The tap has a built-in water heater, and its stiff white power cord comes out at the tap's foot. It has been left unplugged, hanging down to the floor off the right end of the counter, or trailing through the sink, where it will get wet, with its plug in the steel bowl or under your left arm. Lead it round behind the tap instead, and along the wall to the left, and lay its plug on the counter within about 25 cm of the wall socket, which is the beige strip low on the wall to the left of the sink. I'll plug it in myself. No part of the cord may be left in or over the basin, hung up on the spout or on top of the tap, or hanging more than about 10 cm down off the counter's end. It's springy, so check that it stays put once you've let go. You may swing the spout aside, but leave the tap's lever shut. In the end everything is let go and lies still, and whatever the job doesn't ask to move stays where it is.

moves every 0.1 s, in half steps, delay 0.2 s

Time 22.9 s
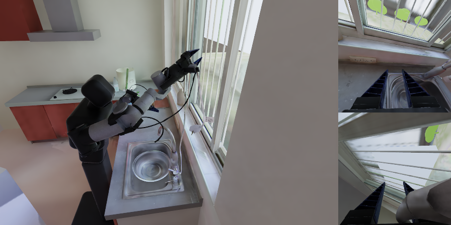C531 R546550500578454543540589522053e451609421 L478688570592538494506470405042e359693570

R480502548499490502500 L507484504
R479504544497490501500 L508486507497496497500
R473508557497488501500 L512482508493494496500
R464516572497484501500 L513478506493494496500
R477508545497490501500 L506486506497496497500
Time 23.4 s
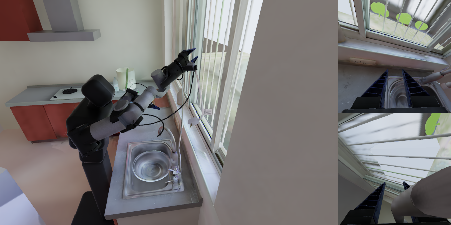C531 R542552512575456549537590525053e450609427 L480684571594535496509466406042e361693570

R476510541499490502500e492490512 L509484505497496497500
R466512554497486501500 L512480508493494496500
R454518569494482500500 L512476508494496494500
R471512545497488501500 L508486507
R475514538499490502500 L508484507495496496500
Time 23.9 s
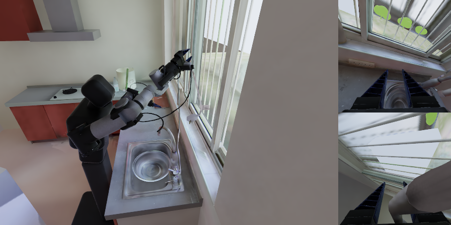C531 R533555527568458560532591528053e449609432 L483678573595531499511460409042e366694570

R467522550497486503500 L512478508493494496500
R456528564497482503500 L514476509493494496500
R455528561497482503500 L514476509493494496500
R457532560497482503500e498508518 L513476511494492494500
R462530553497486501500 L514476509494494494500
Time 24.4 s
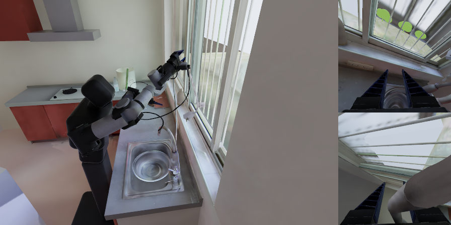C531 R525559540561460568527592530053e449611436 L486673574596527501514455412042e370695571

R462536551496488501500 L515476507491494495500
R458540552497486503500 L514476509491494495500
R462538546497486503500 L513478506495496496500
R462540546497486501500 L514478509493494496500
R465542543497488501500 L515476507493494496500
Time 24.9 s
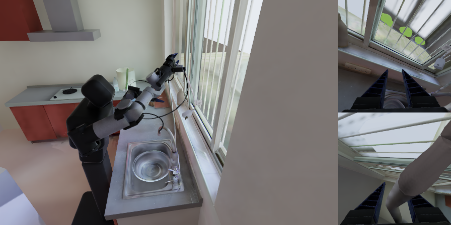C531 R515567552553462576521593531053e449615440 L489667577597522505516448416042e375695571

R463542543497488503500 L513480504493496496500
R477524524497492501500 L508490502
R482520522497494501500 L507492504496496499500
R482522522497494501500 L507490504
R479524525497492501500 L508490502497498497500
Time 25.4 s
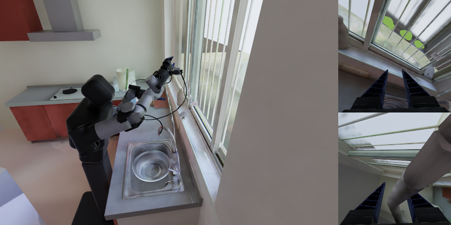C531 R508574560547464581518593531053e450620443 L492662578598520508517444419042e379695572

R483520520497494501500 L505492504
R488518517 L506494502
R489516513497496501500 L504494501498498499500
R489514513 L504496501
R490512511 L503496499
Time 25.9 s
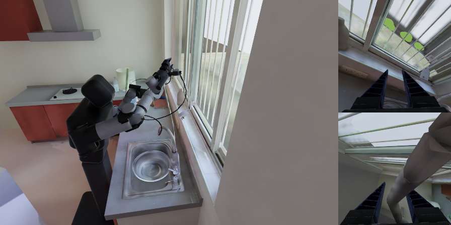C531 R505578563544465583516594531053e450622445 L493660579598518510519442421042e382694572

R489514513 L503496499498500499500
R489514513498496499500 L504498501
R489514513 L503498503498498499500
R496510507
R496508505
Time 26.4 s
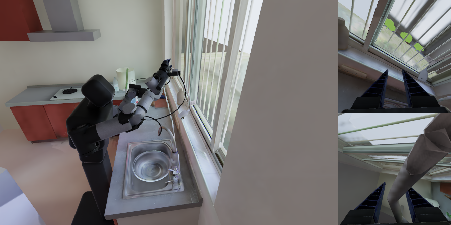C531 R503579565542465584516594531053e450623446 L494659579598518510519441422042e383694572

R496508505
R496508505
R496506505
R496506505
R496506505
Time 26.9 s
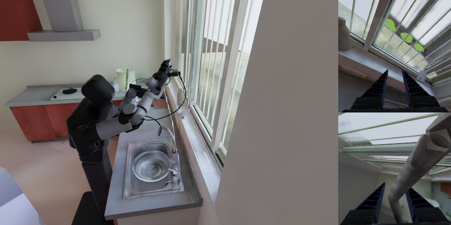C531 R503580565542466584516594531053e450624446 L494659580598518511519440422042e384694572

R496504505
R497502503
hold
hold
hold
hold
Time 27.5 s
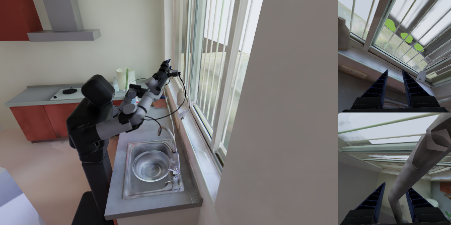C531 R503581566542466584515594530053e450624446 L494659580598518511519440422042e384694572

hold
hold
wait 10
L516498478502512501500
L533498456501524503500
L552496437501536504500
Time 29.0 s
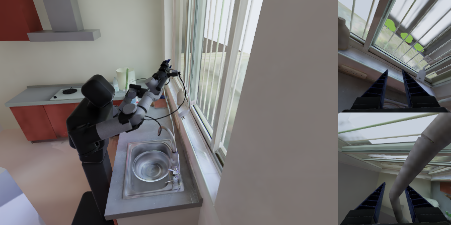C531 R503580566542466584515594530053e450624446 L495659578598518509518441422042e385693572

L566496420503546505500
L571496418503550505500
L571498418502550507500
L570496420502548507500
L571496418502550507500
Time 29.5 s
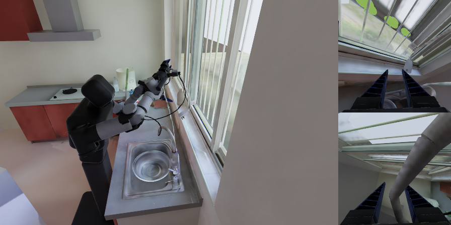C531 R503580566542466584515594530053e450624446 L507658560594521475491443419042e395686578

L566496425500544506500
L561496434500538506500
L544498449501530504500
L530498466499520504500
L515500486499508504500
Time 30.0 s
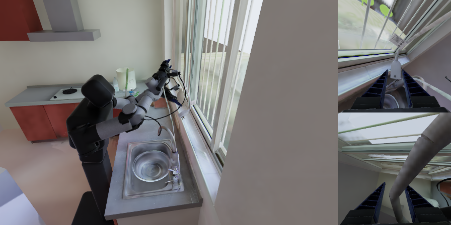C531 R503580566542466584515594530053e450624446 L525657537572527436458444429042e420670574

L505500497
hold
hold
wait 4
L509504492500500500489
L518508485500500500489
